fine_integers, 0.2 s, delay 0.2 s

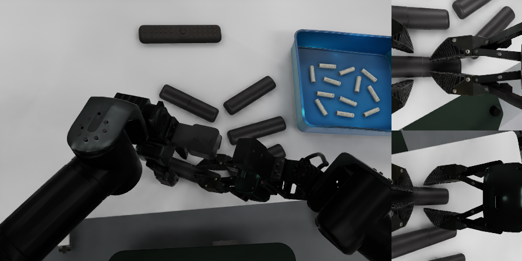R 349 76 30, 26 63 -73, 93 -37 1, 14. L 364 117 10, -14 -37 -92, -93 37 -1, 45. Camera 161 220 872, 31 -16 -94, -6 -99 14
34855,7641,3011,-21459,-14575,-8554,1404,36446,11711,1003,15572,-23120,3336,4461

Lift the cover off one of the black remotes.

34413,7117,2205,-21669,-14552,-8243,1365,36261,11617,1642,15596,-23081,3213,4208
